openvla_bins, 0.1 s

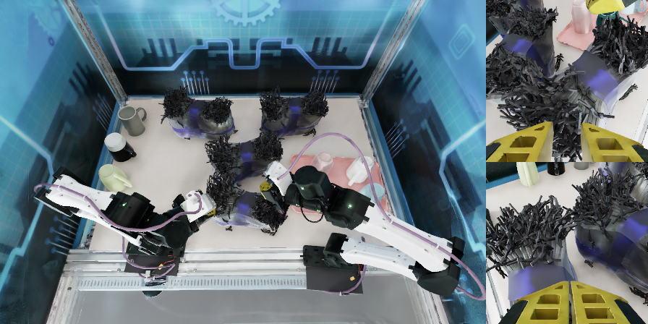R 61 75 774, -74 -12 66, 52 -74 44, 0. L -94 120 742, 66 -22 71, 53 82 -23, 19. Camera 963, 0 -50 -86

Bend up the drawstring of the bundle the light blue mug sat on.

128 128 128 128 128 128 0 130 121 131 118 120 122 38
